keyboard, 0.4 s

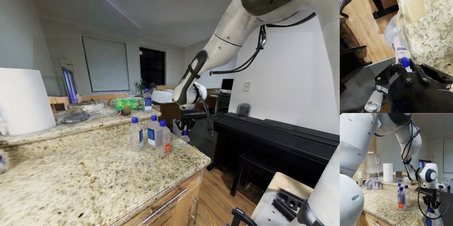R 107 338 653, 1 100 -1, -96 1 -27, 31. Camera 363, 0 29 96, 100 -2 0

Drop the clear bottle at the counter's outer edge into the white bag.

> x31
